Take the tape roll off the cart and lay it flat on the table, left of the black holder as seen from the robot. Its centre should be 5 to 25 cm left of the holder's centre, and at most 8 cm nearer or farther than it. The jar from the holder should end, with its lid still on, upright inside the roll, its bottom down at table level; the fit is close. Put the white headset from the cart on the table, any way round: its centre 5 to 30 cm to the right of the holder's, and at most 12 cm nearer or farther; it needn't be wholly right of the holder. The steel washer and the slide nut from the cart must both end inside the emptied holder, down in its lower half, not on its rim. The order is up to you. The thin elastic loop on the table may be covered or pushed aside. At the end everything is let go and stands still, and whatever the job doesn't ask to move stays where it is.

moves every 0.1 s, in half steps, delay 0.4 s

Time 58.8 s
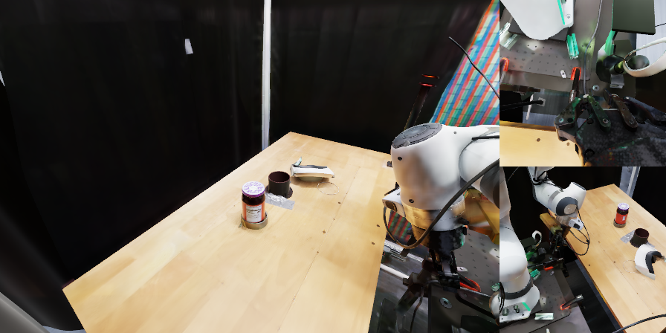C531 R608614311541588478452500412033e646456325

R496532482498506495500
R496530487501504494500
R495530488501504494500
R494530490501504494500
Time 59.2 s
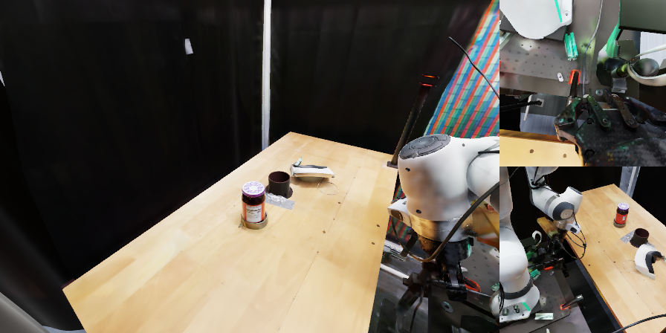C531 R611618309540589477452499412033e643457326

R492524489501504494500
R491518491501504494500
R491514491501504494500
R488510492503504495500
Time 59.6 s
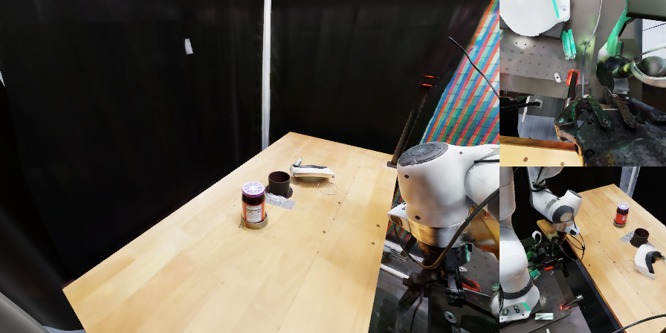C531 R611622308540588476452498412033e640459328

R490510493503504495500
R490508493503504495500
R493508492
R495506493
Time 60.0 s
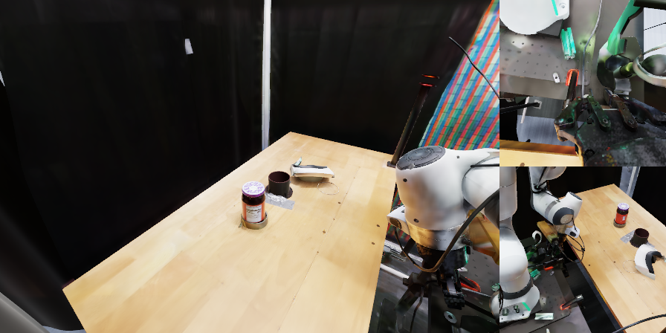C531 R612623308540588476451498413033e638460329

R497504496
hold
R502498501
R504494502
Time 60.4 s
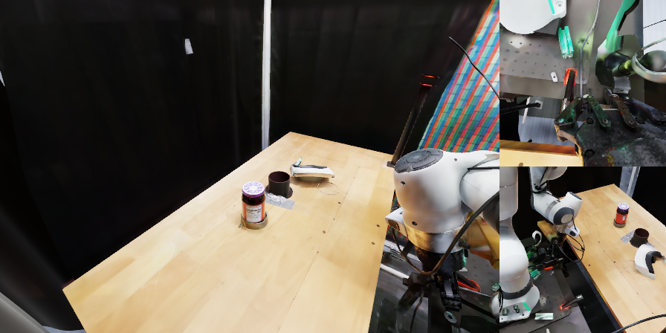C531 R610624307541588476450500413033e636461329

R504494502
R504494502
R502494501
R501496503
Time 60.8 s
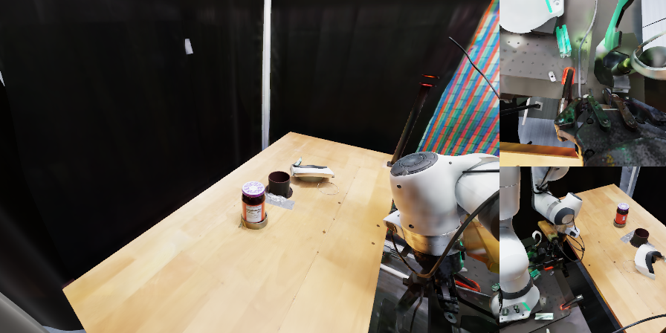C531 R610625307542587476450500414033e634462330

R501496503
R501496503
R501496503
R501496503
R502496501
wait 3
